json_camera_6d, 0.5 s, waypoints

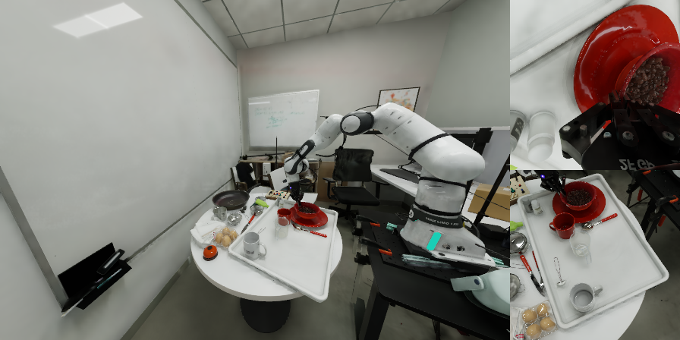R 310 247 1015, 19 98 -10, 43 -18 -88, 7. Camera 585, -3 -97 -26
{"arm": {"position": [0.310, 0.247, 1.015], "rotation": [0.882, -0.119, 0.456, 0.433, -0.176, -0.884], "gripper": 0.007}}

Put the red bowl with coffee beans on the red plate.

{"arm": {"position": [0.316, 0.265, 1.026], "rotation": [0.870, -0.151, 0.469, 0.438, -0.200, -0.876], "gripper": 0.000}}
